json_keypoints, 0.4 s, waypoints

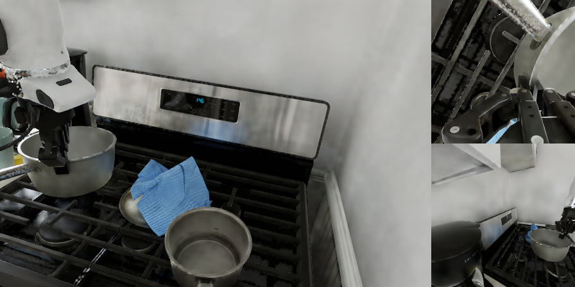R 422 -161 177, 15 15 -98, 73 65 22, 8. Camera 124 -605 474, 83 35 -43, 43 -90 10
{"arm": {"points": [403.6, -179.0, 294.1, 411.9, -169.7, 173.9, 432.4, -151.3, 180.1]}}

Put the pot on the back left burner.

{"arm": {"points": [482.1, -158.0, 310.7, 495.7, -146.0, 191.6, 510.6, -133.2, 196.3]}}
